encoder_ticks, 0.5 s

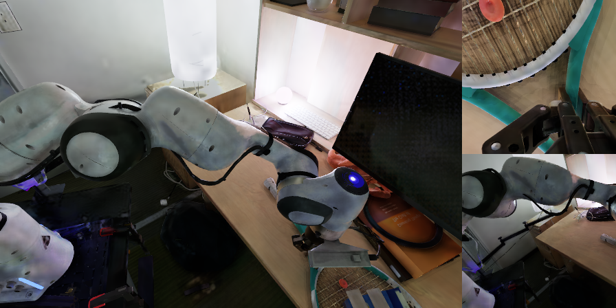R joints 4 64 -24 -67 28 125 -101, 737 -150 19, 0 2 -100, -97 25 1, 12. Camera 432 -379 715, 19 70 -69, 97 -26 0
2095,2772,1770,1283,2363,3474,902,12

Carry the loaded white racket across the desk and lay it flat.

2101,2770,1763,1277,2360,3477,902,0
